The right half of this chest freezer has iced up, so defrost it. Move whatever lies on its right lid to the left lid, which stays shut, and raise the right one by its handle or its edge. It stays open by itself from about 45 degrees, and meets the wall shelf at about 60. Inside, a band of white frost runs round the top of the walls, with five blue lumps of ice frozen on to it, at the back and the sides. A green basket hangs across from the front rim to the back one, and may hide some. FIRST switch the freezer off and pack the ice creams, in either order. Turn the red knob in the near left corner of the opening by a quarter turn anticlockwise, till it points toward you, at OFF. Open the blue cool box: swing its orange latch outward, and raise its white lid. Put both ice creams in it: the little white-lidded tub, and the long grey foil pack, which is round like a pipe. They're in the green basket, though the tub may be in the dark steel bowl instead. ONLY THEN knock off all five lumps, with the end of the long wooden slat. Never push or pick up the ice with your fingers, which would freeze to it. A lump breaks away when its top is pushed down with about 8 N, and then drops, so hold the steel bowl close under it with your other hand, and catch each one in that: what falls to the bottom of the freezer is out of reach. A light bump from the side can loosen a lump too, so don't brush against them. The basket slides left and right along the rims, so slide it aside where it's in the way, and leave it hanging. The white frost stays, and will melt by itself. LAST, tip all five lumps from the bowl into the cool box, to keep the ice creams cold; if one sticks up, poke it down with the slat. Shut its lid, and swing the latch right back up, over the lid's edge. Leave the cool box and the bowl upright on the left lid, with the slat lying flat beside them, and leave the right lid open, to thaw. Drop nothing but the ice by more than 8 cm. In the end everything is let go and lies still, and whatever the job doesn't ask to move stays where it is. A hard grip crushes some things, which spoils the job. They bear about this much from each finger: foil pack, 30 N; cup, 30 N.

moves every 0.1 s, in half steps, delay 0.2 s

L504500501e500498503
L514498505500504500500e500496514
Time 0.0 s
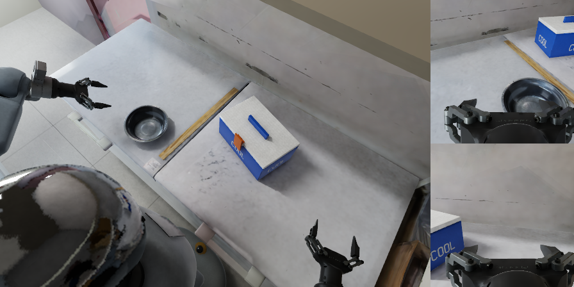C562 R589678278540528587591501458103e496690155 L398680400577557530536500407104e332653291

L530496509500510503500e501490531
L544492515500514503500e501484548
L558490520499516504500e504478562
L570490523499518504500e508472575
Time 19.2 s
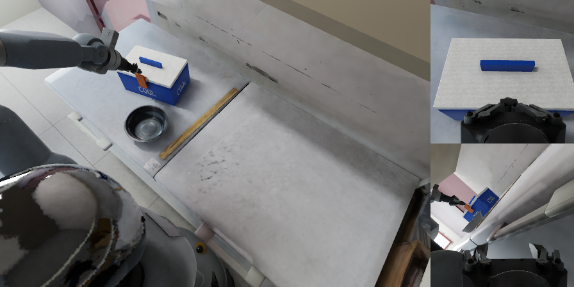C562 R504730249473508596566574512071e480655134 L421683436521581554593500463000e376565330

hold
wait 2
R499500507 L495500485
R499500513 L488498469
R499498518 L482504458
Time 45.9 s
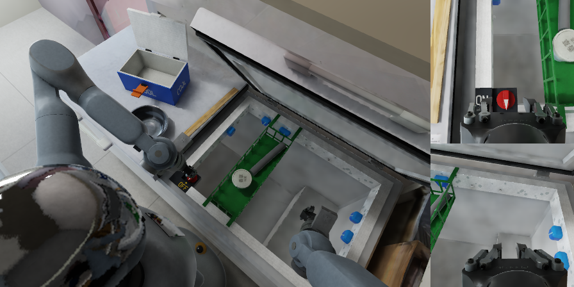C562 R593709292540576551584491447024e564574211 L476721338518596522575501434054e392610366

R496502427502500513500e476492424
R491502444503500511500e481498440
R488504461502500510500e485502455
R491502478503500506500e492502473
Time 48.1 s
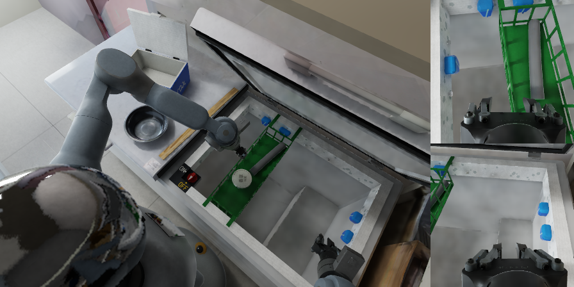C562 R592709274531579553585501448024e558572191 L535728362529593521567496426054e431621369

L594510510493500493500e561536483
L568508507494498494500e545528485
L540506505e528518491
L518502504e513508496
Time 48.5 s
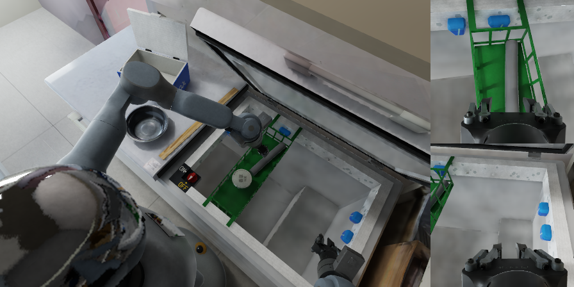C562 R592709274531579553585501448024e558572191 L554730363533593516566490426054e444628366

L506500503
hold
hold
hold
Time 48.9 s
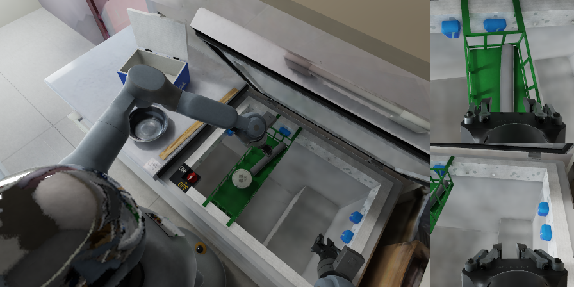C562 R592709274531579553585501448024e558572191 L556731363533593516566489426054e447631365

L511528505499502499500
L519558507499504499500
L519576510
L519574512
L512546511
L510542513e527506487
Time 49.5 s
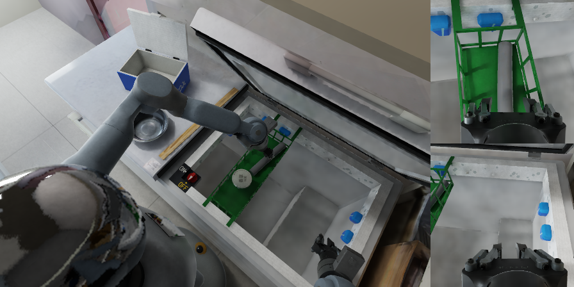C562 R592709274531579553585501448024e558572191 L561743364535593515565488425054e451636363

L519548512e535508481
L517550514
L512546517
L504528513500500500494
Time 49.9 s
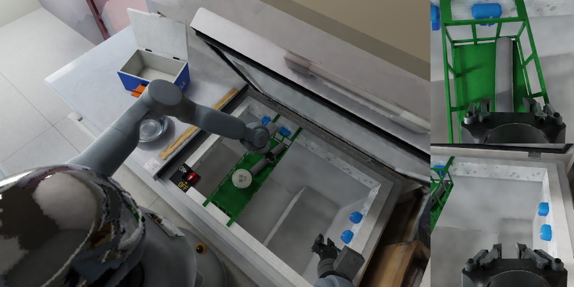C562 R592709274531579553585501448024e558572191 L564752365534593514565488425054e456639360

L500510506500500500494
L499500507501500501487
L499500504501500501487
L500500503500500500487
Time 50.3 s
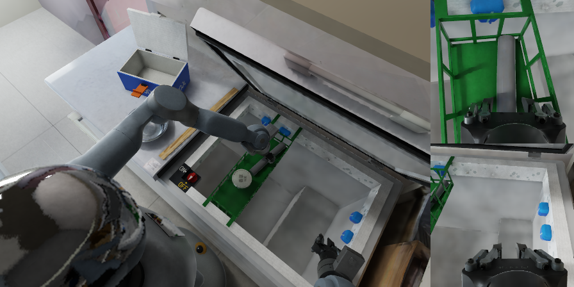C562 R592709274531579553585501448024e558572191 L565755366534593514565488425047e458642358

L500500503500500500487
L500500503500500500489
L500500503500500500492
L499500501500500500494
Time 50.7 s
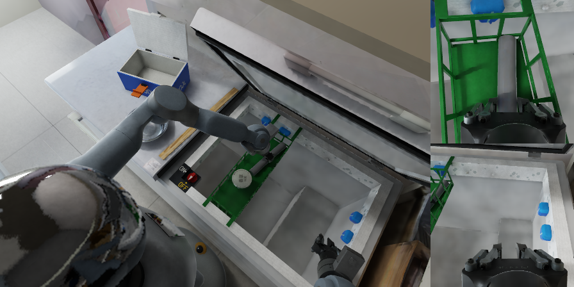C562 R592709274531579553585501448024e558572191 L565755366534593514565488425033e458641359

L499500501500500500495
L499500501500500500495
L490476499500500500505
L483454495
L486430492e476448519
L491422483e476446516
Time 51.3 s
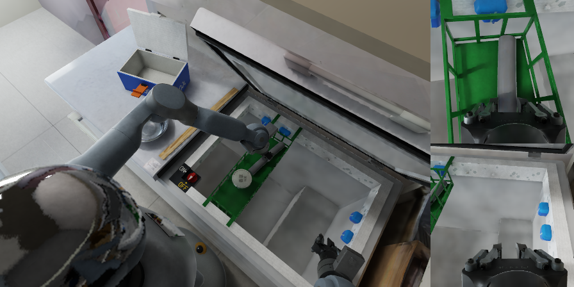C562 R592709274531579553585501448024e558572191 L562752367533593515565489425031e456638360

L487414487
L484412485
L484402479
L483400478
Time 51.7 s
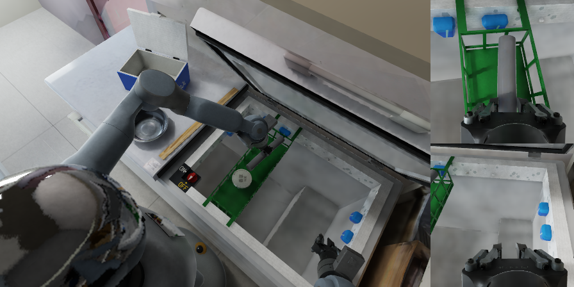C562 R592709274531579553585501448024e558572191 L559736366533593515566489425031e450629364

L490438482e473484510
L501478487e489508506
L500504489
L501502493
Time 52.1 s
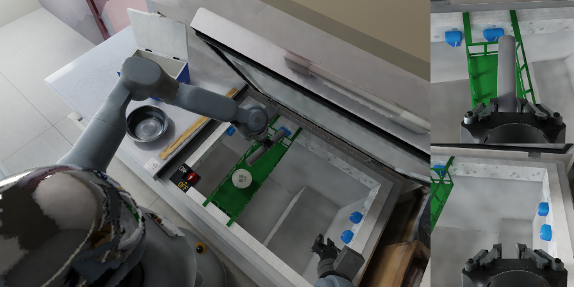C562 R592709274531579553585501448024e558572191 L556723364534593515565488425031e445622366

L503496494
L503496494
L501498496
hold
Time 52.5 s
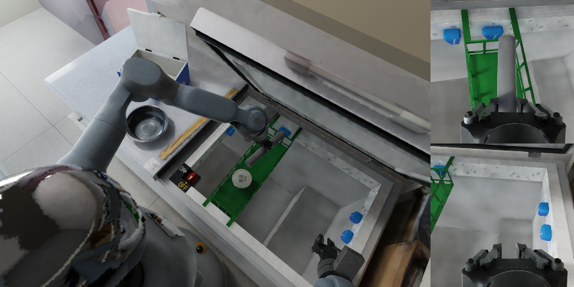C562 R592709274531579553585501448024e558572191 L556723363534593514565488425031e444623366

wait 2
L470478508507510490500
L439458517512522481500
L421448516514528480500
L425450500512532481500
